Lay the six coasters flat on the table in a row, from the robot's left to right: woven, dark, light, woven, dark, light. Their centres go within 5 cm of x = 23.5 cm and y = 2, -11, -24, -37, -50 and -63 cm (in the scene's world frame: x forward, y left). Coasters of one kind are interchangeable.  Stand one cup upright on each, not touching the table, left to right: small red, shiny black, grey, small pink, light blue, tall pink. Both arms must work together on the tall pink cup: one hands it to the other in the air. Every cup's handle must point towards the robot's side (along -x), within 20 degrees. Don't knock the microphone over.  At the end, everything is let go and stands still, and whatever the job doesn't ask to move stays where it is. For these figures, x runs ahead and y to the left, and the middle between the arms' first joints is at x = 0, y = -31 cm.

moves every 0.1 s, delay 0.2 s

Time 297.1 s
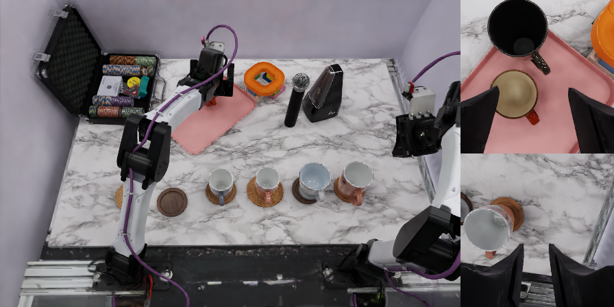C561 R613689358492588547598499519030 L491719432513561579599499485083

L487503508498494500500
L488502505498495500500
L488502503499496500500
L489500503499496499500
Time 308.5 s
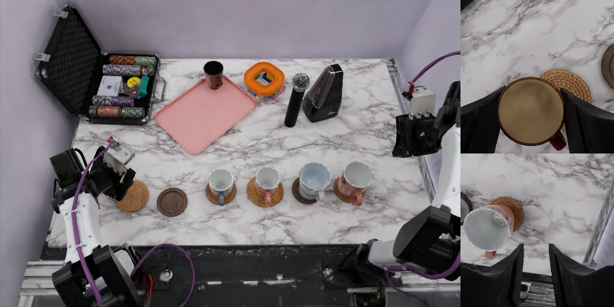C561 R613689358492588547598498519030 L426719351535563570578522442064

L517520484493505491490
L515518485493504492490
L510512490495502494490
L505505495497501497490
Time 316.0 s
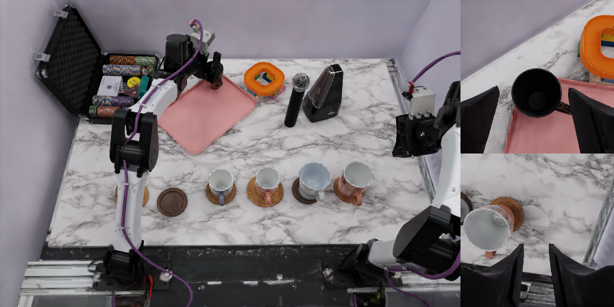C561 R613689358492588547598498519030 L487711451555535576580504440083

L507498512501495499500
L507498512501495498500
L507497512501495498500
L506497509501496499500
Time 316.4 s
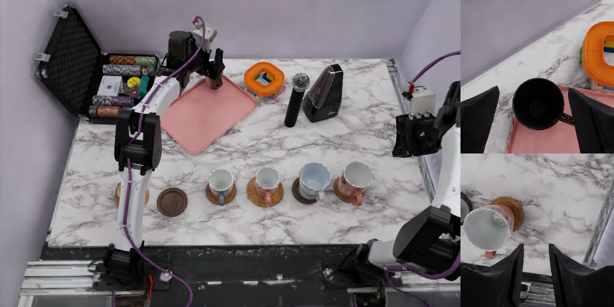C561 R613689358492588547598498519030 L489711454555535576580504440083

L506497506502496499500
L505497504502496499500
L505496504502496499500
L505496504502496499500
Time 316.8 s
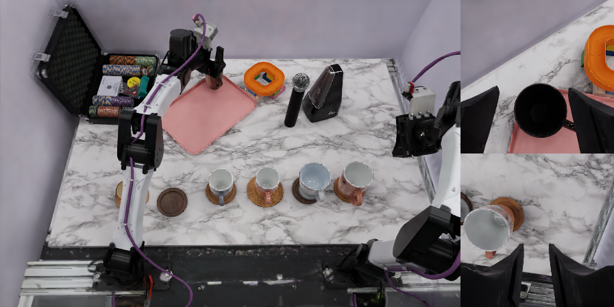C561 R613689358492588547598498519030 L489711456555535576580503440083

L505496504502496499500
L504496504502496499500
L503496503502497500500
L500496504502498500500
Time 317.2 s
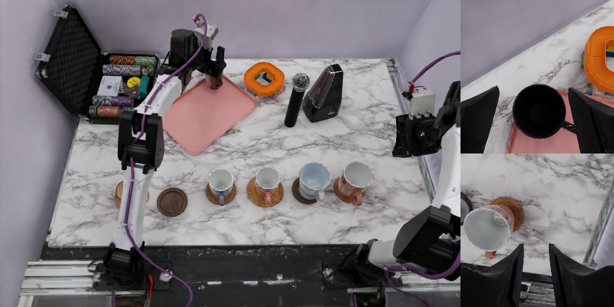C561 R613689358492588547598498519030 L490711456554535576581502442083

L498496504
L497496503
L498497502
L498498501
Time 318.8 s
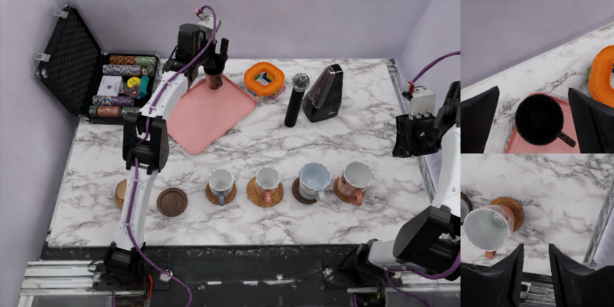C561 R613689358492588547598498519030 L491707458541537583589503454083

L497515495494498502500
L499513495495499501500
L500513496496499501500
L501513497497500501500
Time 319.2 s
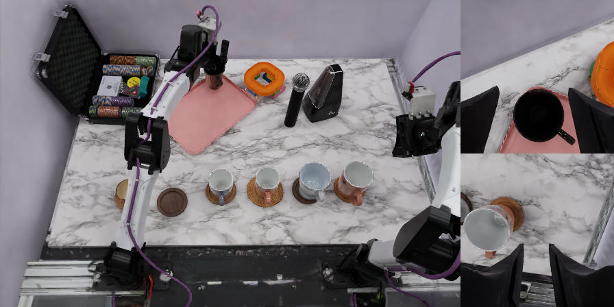C561 R613689358492588547598498519030 L490710457538541583590502457083

L502518498496500501500
L502524498496500501500
L502529498495500501500
L503528498495501501500
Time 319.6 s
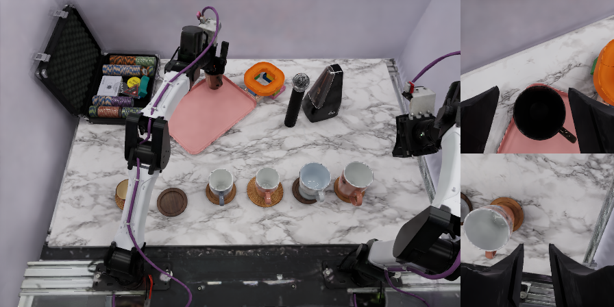C561 R613689358492588547598498519030 L489712457537544582591502458083

L503524498496501501500
L502523498496501501500
L502514499
L502506499
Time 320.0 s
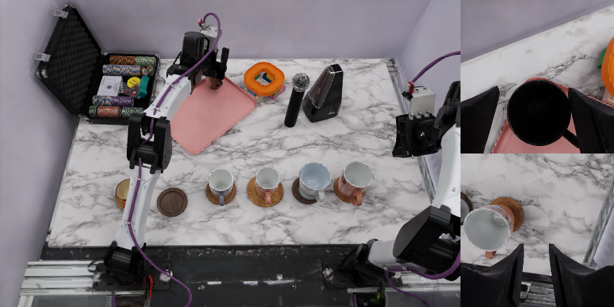C561 R613689358492588547598498519030 L489720456536548580591501459083

L503500500
L502498500
L502498500
L502498500
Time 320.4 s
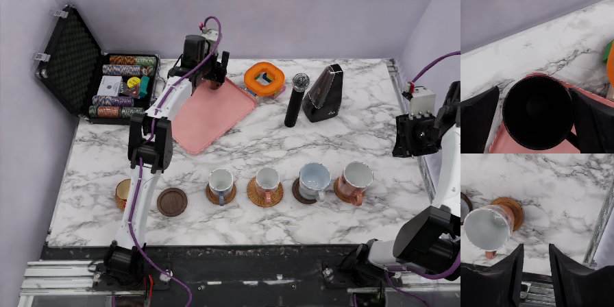C561 R613689358492588547598498519030 L489723456536550579591500459083

L502498500501501500460
L502498500501501500460
L501498500501501500460
L500498501501500501460
L500498501501500500460
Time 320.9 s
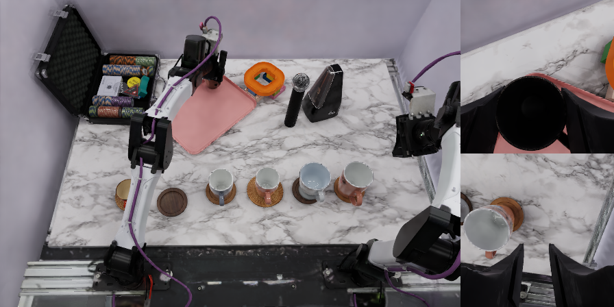C561 R613689358492588547598498519030 L490723456536550579591500458066

L500498501501500500460
L500494500
L500490499
L499473497505500499490
L498455494507500498490
L498451493508500498490
L498445494509500498490
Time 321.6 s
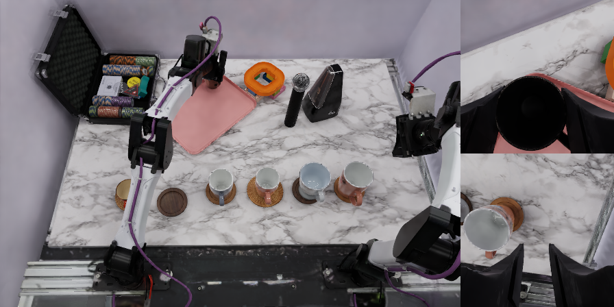C561 R613689358492588547598498519030 L490723456536550579591500458066

L499446498510500498490
L500447501510500498490
L500450502510500498490
L500453502509500498490
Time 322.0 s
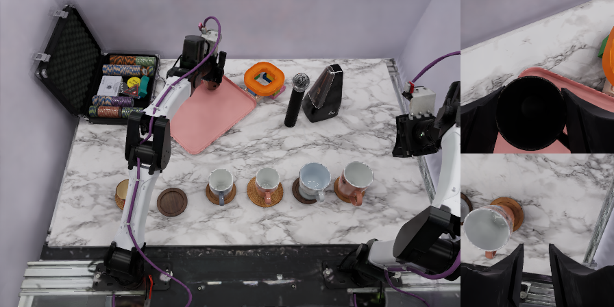C561 R613689358492588547598498519030 L489721453536550579591500458066

L500453502509500498490
L500453502509500498490
L500455502509500498490
L500461502508500498490
L501474501506500499490
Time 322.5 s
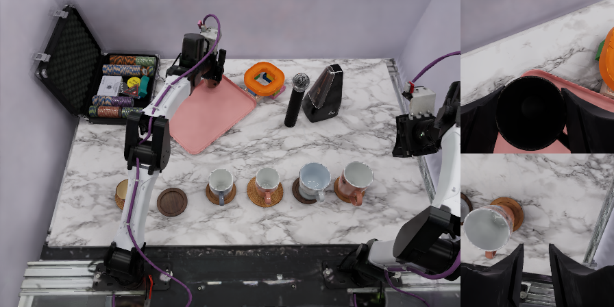C561 R613689358492588547598498519030 L489717453536549580591500458066

L500491501503500499490
L501509501
L500519500497500501490
L500518499496500501490
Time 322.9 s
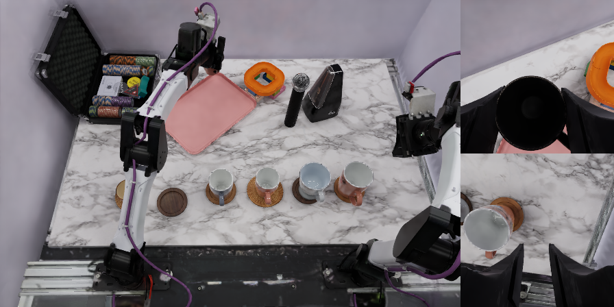C561 R613689358492588547598498519030 L489704455537540584591502459066

L500516500497500501490
L500515500
L500515500
L500514500
L500514500
L500513500
L500511500
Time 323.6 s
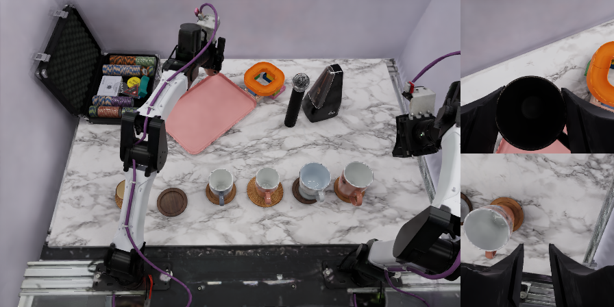C561 R613689358492588547598498519030 L489705455537540584591502459066

L500507499
hold
L500497499
L500496500
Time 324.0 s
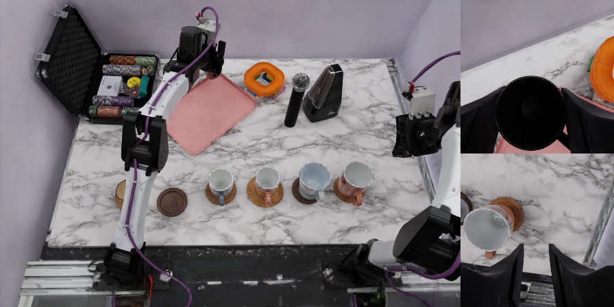C561 R613689358492588547598498519030 L489709454537543583591502458066

L500496500
L501496500
L500496500
L500496500
L500496500
L500496500
L500496500
L497496486501502500490
L494496471501503500490
L492494464501504500490
L493473463507505499490
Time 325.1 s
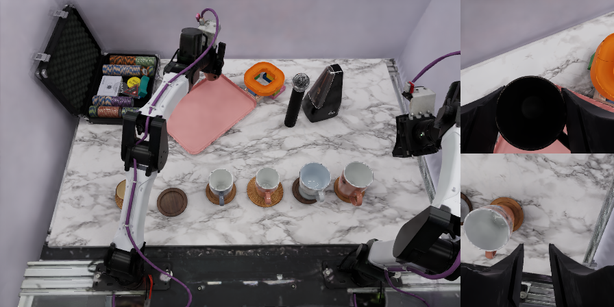C561 R613689358492588547598498519030 L488713452537546581591502458066

L495452469513507496490
L495448467515507496490
L494452466514508496490
L493461464512508497490
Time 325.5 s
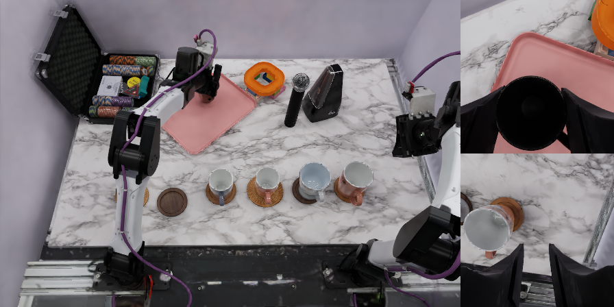C561 R613689358492588547598498519030 L485720437537553576589501455066

L493470463510508497490
L492476461509507497490
L491477461508507497490
L489477461508507498490
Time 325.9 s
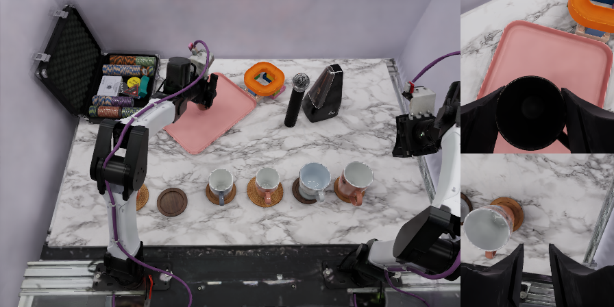C561 R613689358492588547598498519030 L483714423543549576586503450066

L488475462508507498490
L488476462509507498490
L488480461508507498490
L489483460507507498490
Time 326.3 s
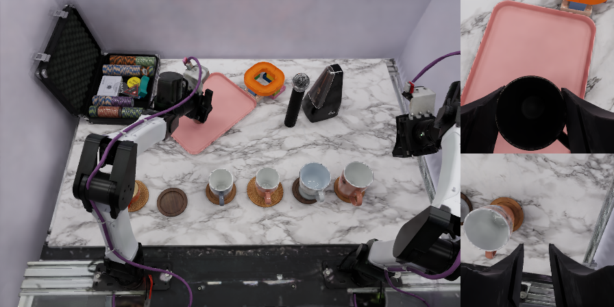C561 R613689358492588547598498519030 L480713409547548574583504445066

L489486459506507498490
L489486459506507498490
L489488458506507498490
L490489458505508498490
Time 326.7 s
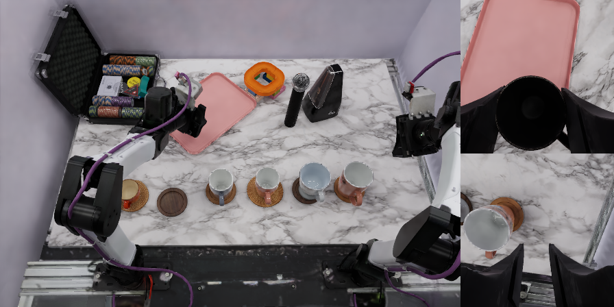C561 R613689358492588547598498519030 L476711396551546573581505441066

L490491458505508498490
L491493457504508499490
L491497454502508499490
L491500453501508500490
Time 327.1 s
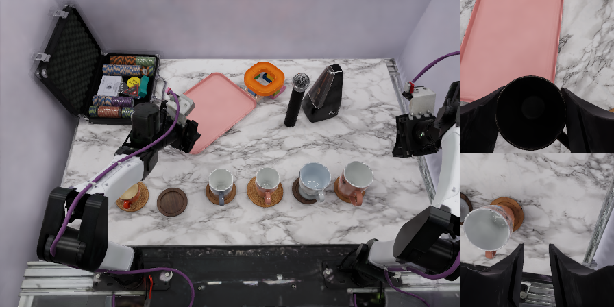C561 R613689358492588547598498519030 L473709383555542572577507437066

L490503452500508500490
L490506451498508500490
L491508450497508500490
L492510449497508500490
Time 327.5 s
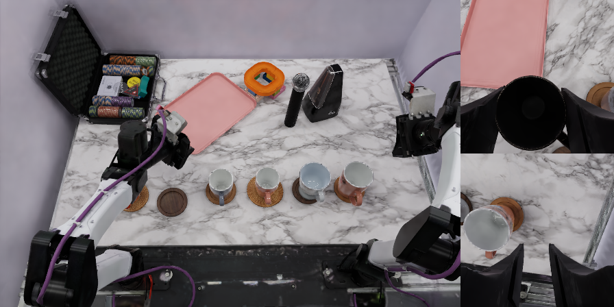C561 R613689358492588547598498519030 L469706370558539571574511434066

L492512449496508500490
L493514452495508500490
L496515461494507500490
L499522469493507500490
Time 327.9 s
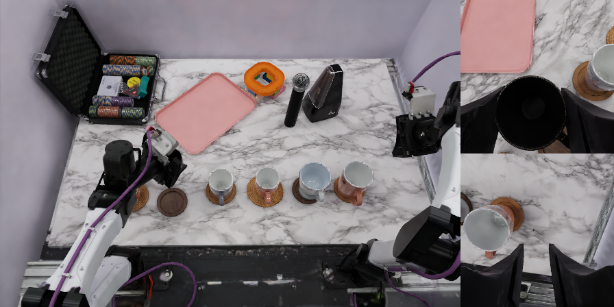C561 R613689358492588547598498519030 L466705356561537570571514431066

L500528475492506499490
L500530479492505499490
L500526483494504499490
L501518486496505499490
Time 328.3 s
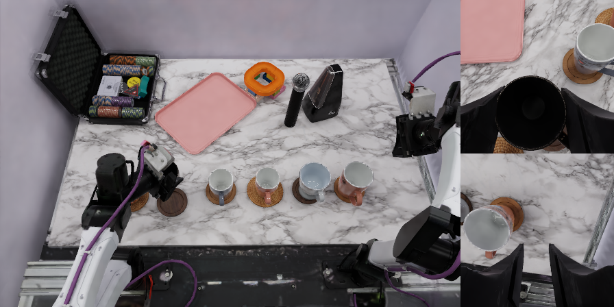C561 R613689358492588547598498519030 L464707348563538567568514428066

L501515488497504498490
L501514489497504498490
L502515488496504498490
L502515488496504498490
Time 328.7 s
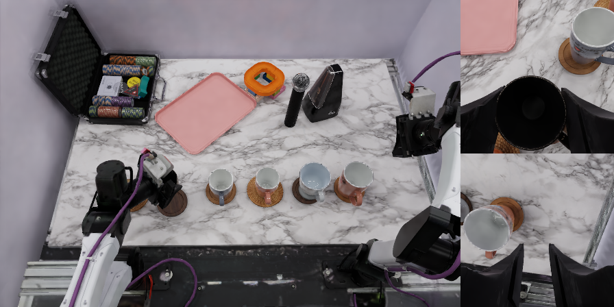C561 R613689358492588547598498519030 L463711346564539566567514427066

L502513490496503498490
L502512491496503498490
L502510493496503498490
L503509494496503498490
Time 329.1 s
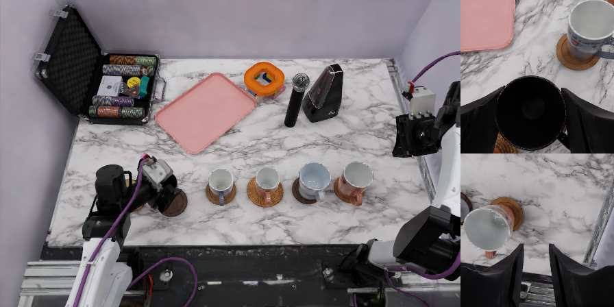C561 R613689358492588547598498519030 L463713344565539566566514427066

L502509494495502498490
L503509494495502498490
L502508495496502498490
L501505496497501499490
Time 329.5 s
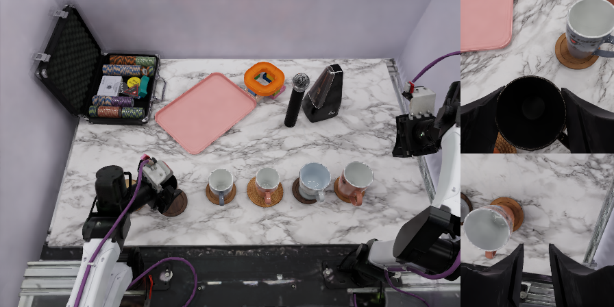C561 R613689358492588547598498519030 L463714343565539565566514426066

L501503498
hold
hold
hold
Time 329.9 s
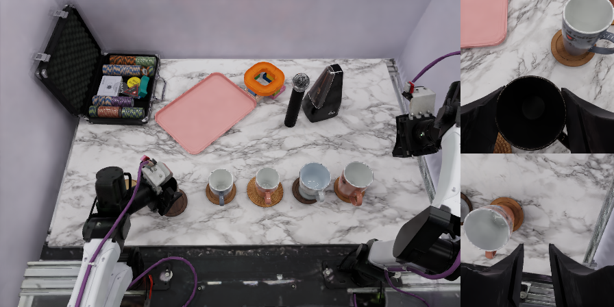C561 R613689358492588547598498519030 L463715342566540564565511425066

L501507499495500500490
L500515499490500500490
L500519498488500500490
L500517498488500500490
L500507500494500500490
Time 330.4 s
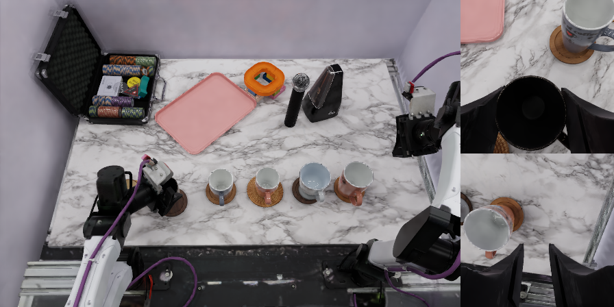C561 R613689358492588547598498519030 L463718342566543561565506424066

L500498501
L500495502
L500495502
L500495502501500500519
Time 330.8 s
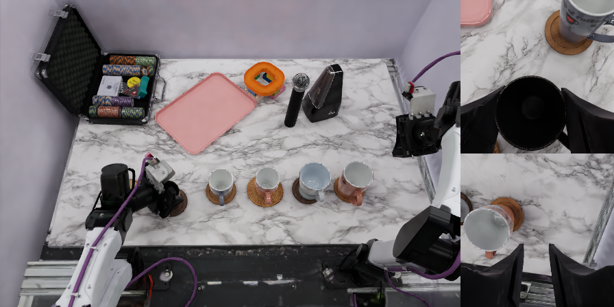C561 R613689358492588547598498519030 L463723340566549557565500424066

L500495502501500500519
L500495502501500500518
L500495502
L500496502
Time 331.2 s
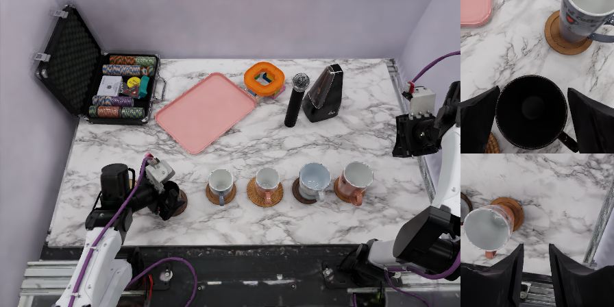C561 R613689358492588547598498519030 L463723340566549557565500424082

L500498501
hold
L500489499506500500500
L500478499512499500500
